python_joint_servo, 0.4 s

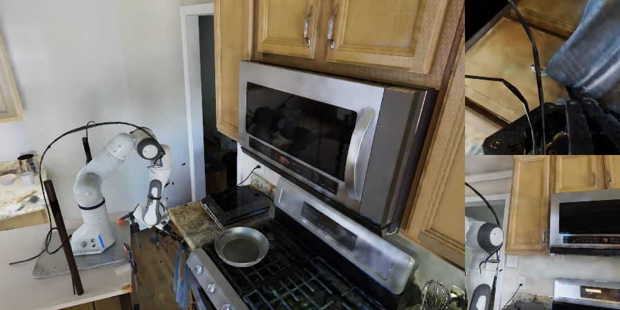R joints 1 45 8 -144 -153 123 137, 421 10 -93, 67 -24 -70, -19 86 -48, 0. Camera 237 -1375 1078, 30 86 -41, 94 -33 0
arm.servo_j([0.009, 0.792, 0.144, -2.521, -2.670, 2.153, 2.387])
arm.gripper.move(0.000)

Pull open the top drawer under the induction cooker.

arm.servo_j([-0.017, 0.777, 0.131, -2.547, -2.689, 2.251, 2.419])
